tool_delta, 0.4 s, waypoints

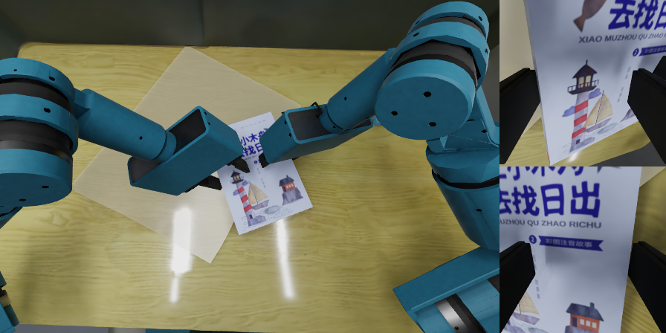R 55 453 148, -36 93 -3, 88 35 32, 60. L -40 446 111, 48 88 -2, 81 -43 39, 57. Camera 508, 0 96 27, 100 0 0

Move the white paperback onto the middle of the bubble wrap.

R563441527512501499499 L566452466514500500498
